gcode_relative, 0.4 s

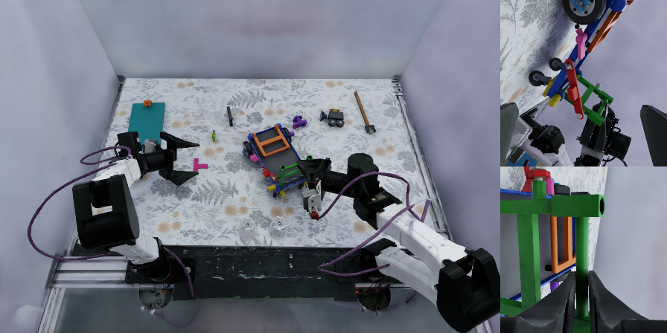R 256 -102 168, 41 87 -28, 34 14 93, 9. L 315 219 115, 51 -73 -47, 58 -12 81, 91. Camera -194 36 937, 50 1 -86, 0 -100 -1

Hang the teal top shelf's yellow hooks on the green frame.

T1 G91 G1 X6.9 Y-10.8 Z0.8 A0.3 B0.3 C3.1 S0.0
T2 G91 G1 X9.0 Y24.2 Z-0.2 A13.2 B-9.7 C-3.0 S91.9
